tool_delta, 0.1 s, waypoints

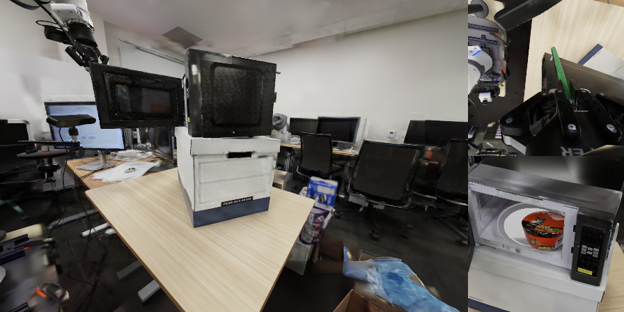R -564 -139 694, 24 97 -6, 44 -5 90, 16. Camera 388, 1 24 97, 100 -5 0

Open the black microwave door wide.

R540523489507502513484
